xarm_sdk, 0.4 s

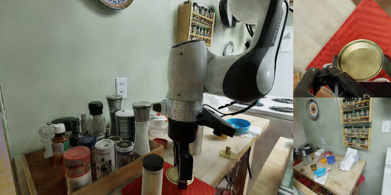R 265 461 29, -1 1 -100, -71 71 1, 74. Camera 56 772 321, 73 -65 -20, -67 -75 1
arm.set_servo_cartesian([264.6, 460.8, 29.3, 179.3, -0.2, -135.1])
arm.set_gripper_position(716)

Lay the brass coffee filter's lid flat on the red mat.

arm.set_servo_cartesian([265.6, 457.9, 31.6, 180.0, 0.0, -135.5])
arm.set_gripper_position(331)
